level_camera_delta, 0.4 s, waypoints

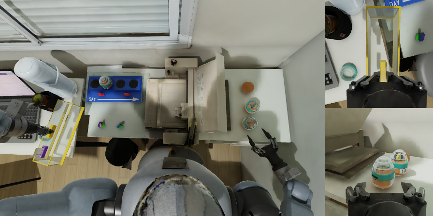R 427 961 85, -37 30 88, 92 -1 39, 79. L -548 826 85, 0 100 1, 96 1 -29, 14. Camera 1002, -4 97 22, 100 5 0

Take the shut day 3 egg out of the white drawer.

R500500500500500500501 L482527495498473500486
